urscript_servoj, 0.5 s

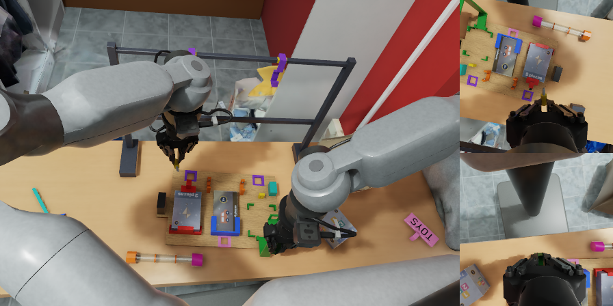R joints 49 67 -89 128 18 -16 -61, 223 -16 102, -8 2 -100, 16 99 0, 12. L joints 126 48 -85 -102 2 -30 66, 461 192 148, 2 2 -100, -11 99 2, 12. Camera 15 232 873, 53 -20 -83, -16 -98 14
servoj([0.8593, 1.1651, -1.5520, 2.2337, 0.3076, -0.2813, -1.0679]) # right
rq_move(221) # right
servoj([2.2059, 0.8423, -1.4824, -1.7738, 0.0292, -0.5197, 1.1540]) # left
rq_move(221) # left

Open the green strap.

servoj([0.8395, 1.1771, -1.5614, 2.2454, 0.3020, -0.2995, -1.0500]) # right
rq_move(183) # right
rq_move(254) # left
